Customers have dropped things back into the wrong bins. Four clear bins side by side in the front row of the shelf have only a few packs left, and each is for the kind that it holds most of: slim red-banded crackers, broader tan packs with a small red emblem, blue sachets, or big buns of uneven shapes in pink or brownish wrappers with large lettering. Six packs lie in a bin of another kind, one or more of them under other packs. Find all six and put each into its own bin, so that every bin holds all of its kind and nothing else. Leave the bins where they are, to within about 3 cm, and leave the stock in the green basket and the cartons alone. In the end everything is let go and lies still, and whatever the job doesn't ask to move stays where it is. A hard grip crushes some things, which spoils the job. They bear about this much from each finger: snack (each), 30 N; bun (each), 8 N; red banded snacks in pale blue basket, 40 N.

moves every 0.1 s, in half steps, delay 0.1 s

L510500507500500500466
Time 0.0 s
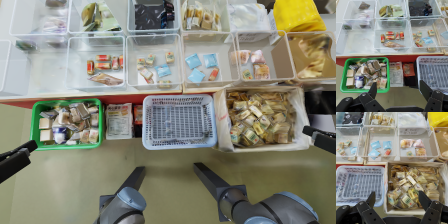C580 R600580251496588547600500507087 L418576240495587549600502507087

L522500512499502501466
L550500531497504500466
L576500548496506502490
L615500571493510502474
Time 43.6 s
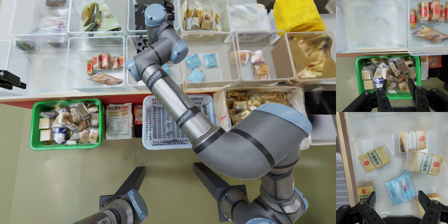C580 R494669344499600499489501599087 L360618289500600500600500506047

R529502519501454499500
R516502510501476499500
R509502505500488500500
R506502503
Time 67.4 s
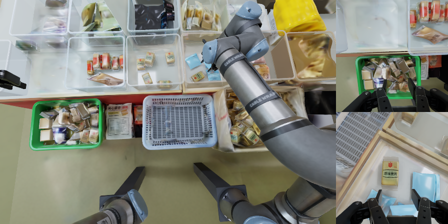C580 R558669339476596486446499584063 L360618289500600500600500506047

R456496444488510516500
R474498467492506509500
R485498483496504504500
R494500492
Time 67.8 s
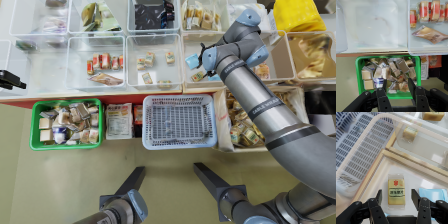C580 R553669332470594482449500586063 L360618289500600500600500506047

R496500496
hold
hold
hold
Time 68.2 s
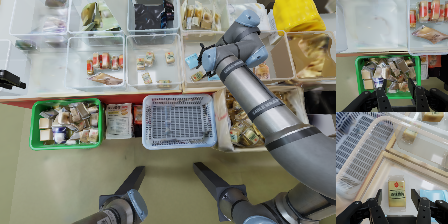C580 R552669332469593482450501587063 L360618289500600500600500506047

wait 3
R503500503504498493500
R503500506510498484500
R506508508516498474500
R506518508520498467500
R506540508519498468500
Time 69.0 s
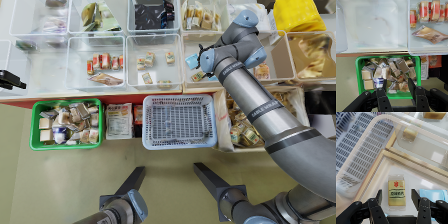C580 R552669332476596485449500586063 L360618289500600500600500506047

R504560507516498471500
R503574506511500480500
R503584503507500487500
R503584500504500493500
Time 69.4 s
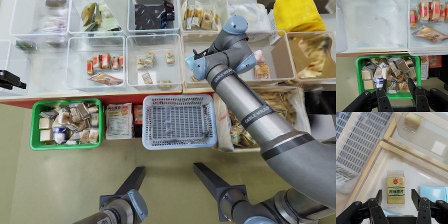C580 R553676333487599492449500586063 L360618289500600500600500506047

R503578500
R503560500
R501548499
R501532499499500499485
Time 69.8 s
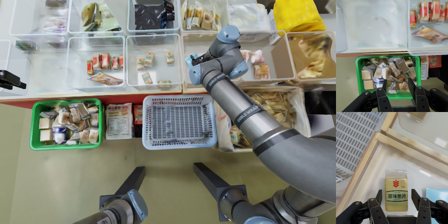C580 R553684334488599493449500586063 L360618289500600500600500506047

R501522499499500499485
R501514499499500499485
R501510499
R501508499500500500494
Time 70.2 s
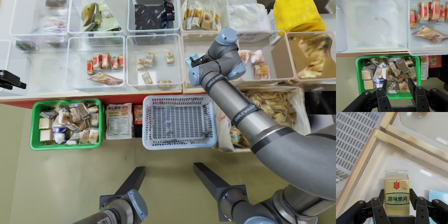C580 R553686333488599493449500586049 L360618289500600500600500506047

R501506499
R501506499
R501506499
R501506499
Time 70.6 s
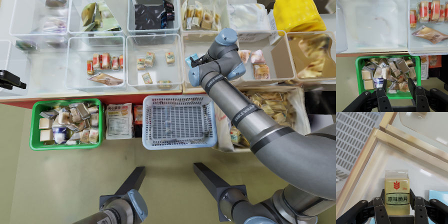C580 R553686334488599493449500586049 L360618289500600500600500506047

R501504499
R501504499
R501504499
R501492499
R501478499
R501440499
R501400499
R487354502500504500500
R473324505500508500500
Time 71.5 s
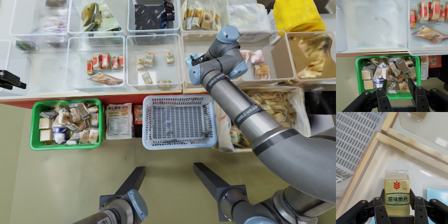C580 R553679333488599493449500586049 L360618289500600500600500506047

R449308507500514500500
R431300509500518500500
R438326507500516500500
R451356505500512500500
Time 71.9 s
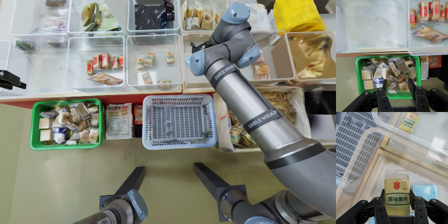C580 R547657334488599493454501589049 L360618289500600500600500506047

R469400501500508500500
R483438500
R490464499
R496480499
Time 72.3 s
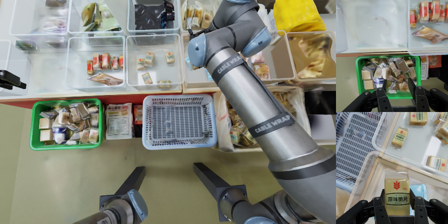C580 R543646335488599493457501590049 L360618289500600500600500506047

R497488500
R500490500
R500492500
R500494500
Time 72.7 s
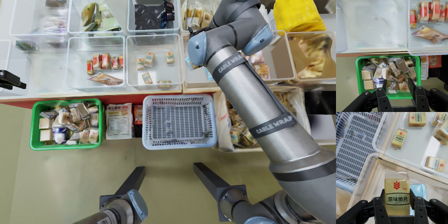C580 R543645335488599493457501590049 L360618289500600500600500506047

hold
hold
hold
hold
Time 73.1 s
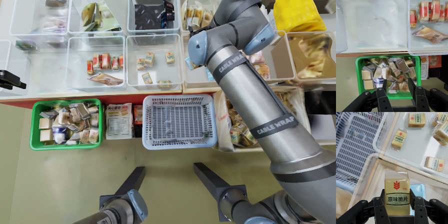C580 R543644335488599494457501590049 L360618289500600500600500506047

hold
R489502500500502500500
R477502503500506500500
R445502506500514500500
R415504511500522500500
R372506516500532500500
R339506521500540500500
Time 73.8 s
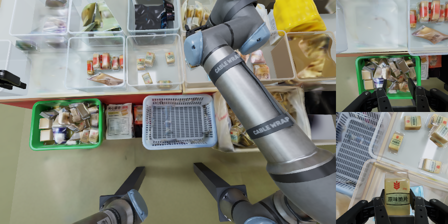C580 R536644336487599495463500593049 L360618289500600500600500506047

R318510523500546500500
R307516523500548500500
R325546521500544500500
R345574518500538500500
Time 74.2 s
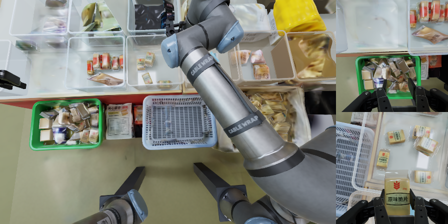C580 R514645338486599497481500598049 L360618289500600500600500506047

R386610513500528500500
R420638509500520500500
R453654505500512500500
R476664502499508499500
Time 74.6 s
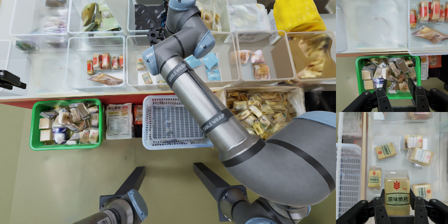C580 R501657340486599499492500600049 L360618289500600500600500506047

R489658500
R496648499
R499628499
R500610497
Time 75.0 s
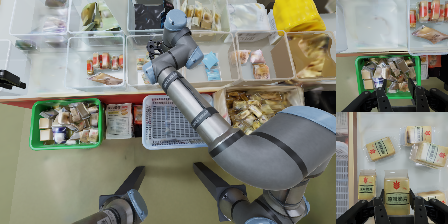C580 R499675340486599499494500600049 L360618289500600500600500506047

R501584499
R501564499
R501544499500500500508
R501528499500500500508
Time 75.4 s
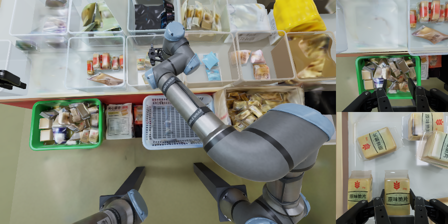C580 R499684340486599499494500600049 L360618289500600500600500506047

R501518499500500500508
R501512499500500500508
R501510499
R501510499
